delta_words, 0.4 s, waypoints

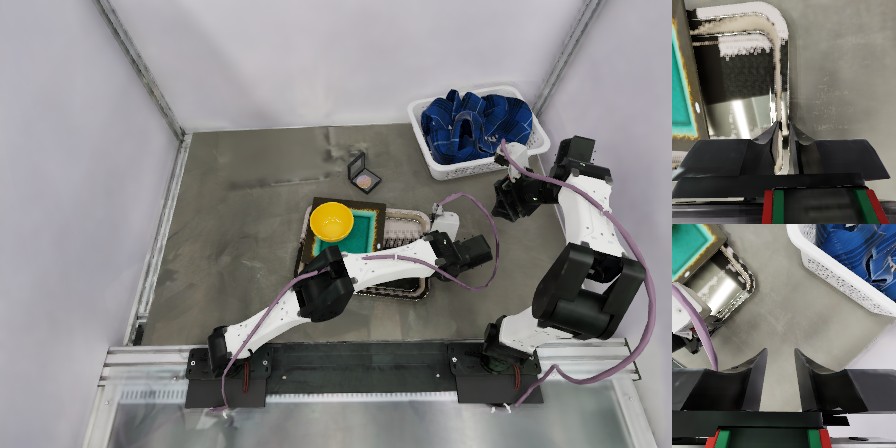R 357 782 494, -44 75 49, 74 0 67, 42. L 189 915 409, 1 78 63, 99 9 -13, 17. Camera 938, -5 86 50, 100 5 0

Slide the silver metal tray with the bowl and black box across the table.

R left 2 up 1 tipleft 1 open 1 L right 12 down 1 near 7 tipnear 1 ccw 3 tipright 4 open 28
